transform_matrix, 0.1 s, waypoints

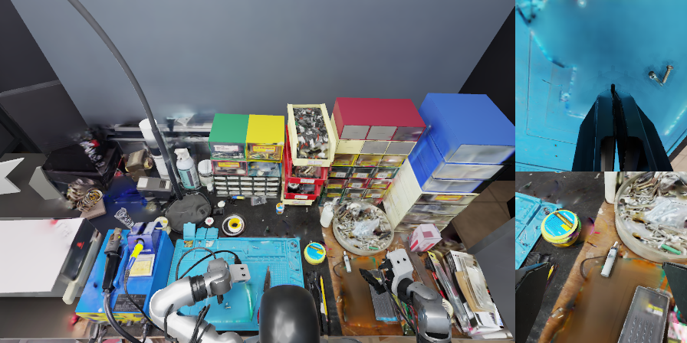R 228 -273 163, 73 35 -58, 38 -92 -7, 82. L 198 178 38, -1 1 -100, -96 -29 1, 1. Camera -74 66 935, 65 0 -76, 1 -100 0
right matrix: 0.565 0.376 0.735 0.228 0.165 -0.924 0.345 -0.273 0.808 -0.073 -0.584 0.163; gripper: 0.082
left matrix: 0.288 -0.957 -0.011 0.198 -0.957 -0.288 0.009 0.178 -0.012 0.008 -1.000 0.038; gripper: 0.001

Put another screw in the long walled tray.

right matrix: 0.565 0.376 0.734 0.228 0.166 -0.924 0.346 -0.273 0.808 -0.073 -0.584 0.163
left matrix: 0.297 -0.955 -0.014 0.201 -0.955 -0.297 0.005 0.179 -0.009 0.012 -1.000 0.039; gripper: 0.000
